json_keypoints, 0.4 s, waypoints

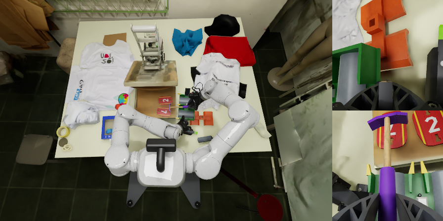R 396 -176 213, -17 54 -83, 97 -5 -24, 19. L 303 -170 102, 47 -47 -75, -83 7 -56, 10. Camera -15 -31 1343, 32 2 -95, 2 -100 -1
{"right": {"points": [417.3, -239.9, 312.1, 377.5, -174.5, 217.6, 415.2, -176.5, 208.4]}, "left": {"points": [246.9, -114.3, 192.0, 291.0, -169.4, 93.8, 315.7, -171.4, 110.6]}}

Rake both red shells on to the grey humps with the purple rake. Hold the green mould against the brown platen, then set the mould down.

{"right": {"points": [417.3, -240.1, 311.7, 386.6, -175.0, 215.1, 406.0, -176.1, 210.3]}, "left": {"points": [250.5, -117.1, 191.4, 304.1, -169.4, 97.1, 320.5, -169.5, 108.5]}}
